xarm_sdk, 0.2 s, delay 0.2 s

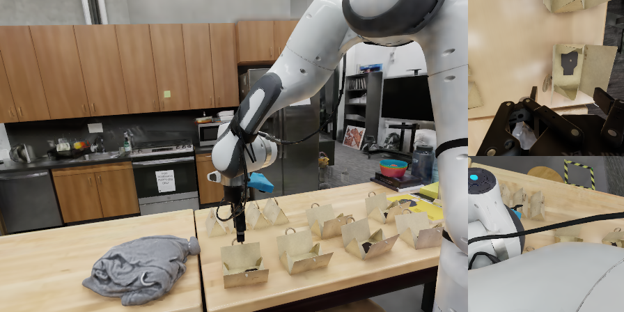R 432 276 120, -8 2 -100, -99 15 8, 89. Camera -216 438 539, 94 -24 -25, -26 -96 -7
arm.set_servo_cartesian([432.0, 276.3, 120.1, 175.6, 0.3, -98.8])
arm.set_gripper_position(850)

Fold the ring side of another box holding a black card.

arm.set_servo_cartesian([430.6, 278.2, 89.7, 175.5, -0.1, -98.4])
